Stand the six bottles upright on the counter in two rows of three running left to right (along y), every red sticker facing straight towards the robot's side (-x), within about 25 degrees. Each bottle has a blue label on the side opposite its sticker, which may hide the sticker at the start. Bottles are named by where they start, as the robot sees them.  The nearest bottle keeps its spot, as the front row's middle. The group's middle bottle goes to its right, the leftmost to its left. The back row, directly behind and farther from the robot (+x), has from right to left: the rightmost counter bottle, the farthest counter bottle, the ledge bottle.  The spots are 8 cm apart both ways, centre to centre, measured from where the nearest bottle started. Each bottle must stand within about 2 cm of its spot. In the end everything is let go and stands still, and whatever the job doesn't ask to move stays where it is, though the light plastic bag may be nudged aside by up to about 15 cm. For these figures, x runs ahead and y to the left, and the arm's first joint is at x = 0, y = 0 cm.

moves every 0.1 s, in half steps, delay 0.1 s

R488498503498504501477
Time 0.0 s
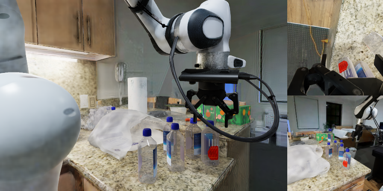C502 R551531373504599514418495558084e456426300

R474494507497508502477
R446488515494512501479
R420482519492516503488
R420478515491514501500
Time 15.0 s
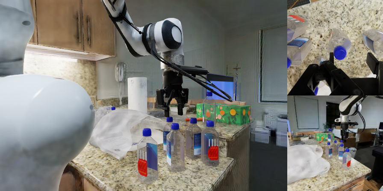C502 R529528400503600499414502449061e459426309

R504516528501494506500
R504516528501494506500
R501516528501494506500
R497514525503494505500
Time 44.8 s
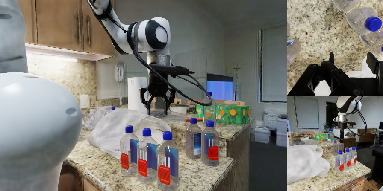C502 R516527404497600502402498479061e452426308

R606504519494522494500
R606504519494522494500
R608502518494522494500
R605502517493520497500
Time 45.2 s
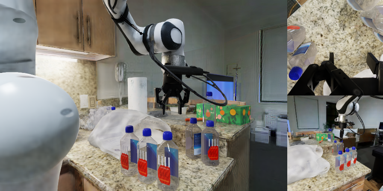C502 R530527407498600503401498488061e460427315

R605502517493520497500
R607502516493522497500
R605502517492522495500
R605504517492522495500
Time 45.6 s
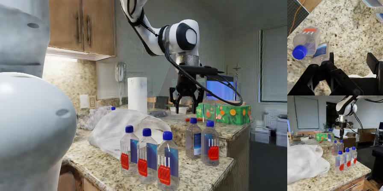C502 R545527409498600503400498497061e468430322

R598504517492520495500
R589504515493520497500
R570504511493516497500
R557506509495514496500
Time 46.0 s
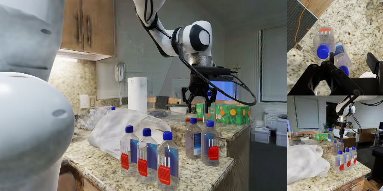C502 R557527411498600502400498505061e475433328

R547508508495512496500
R540508508495512496500
R535508504495512496500
R530508503494510499500
